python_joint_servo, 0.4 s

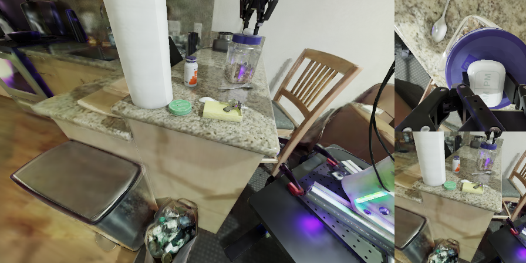R joints -4 6 11 -100 -1 105 85, 586 72 189, -2 -1 -100, 98 19 -2, 45. Camera 97 570 238, 64 -38 -66, -47 -88 6
arm.servo_j([-0.064, 0.098, 0.193, -1.742, -0.014, 1.832, 1.485])
arm.gripper.move(0.045)

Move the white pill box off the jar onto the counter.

arm.servo_j([-0.069, 0.080, 0.192, -1.777, -0.008, 1.862, 1.478])
arm.gripper.move(0.004)
